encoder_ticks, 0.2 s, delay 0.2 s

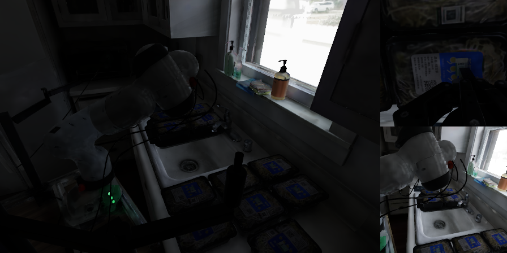R joints -59 60 95 -130 -63 105 -2, 446 222 130, -1 0 -100, -95 32 1, 2. Camera -92 -675 673, 54 66 -53, 78 -63 0
1381,2727,3133,573,1328,3239,2028,2

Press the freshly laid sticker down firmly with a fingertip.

1381,2729,3121,568,1317,3254,2041,0
